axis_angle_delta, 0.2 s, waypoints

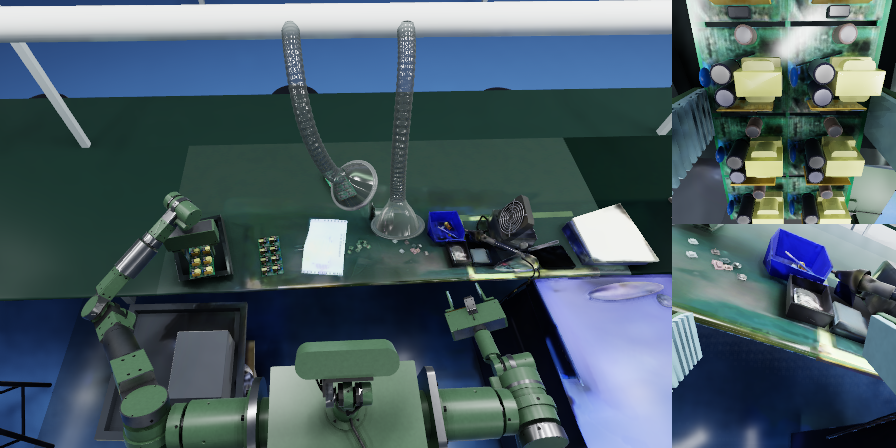R 389 -401 94, 93 0 -38, 13 -94 31, 86. L 556 429 90, -1 0 -100, 18 -98 0, 76. Camera -141 33 1258, 57 -4 -82, -4 -100 1

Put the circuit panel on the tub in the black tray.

right position: 0.0 0.0 0.1
left position: 4.8 1.3 -0.8; rotation: -0.12 -0.30 0.95 0.9; gripper: 6.6
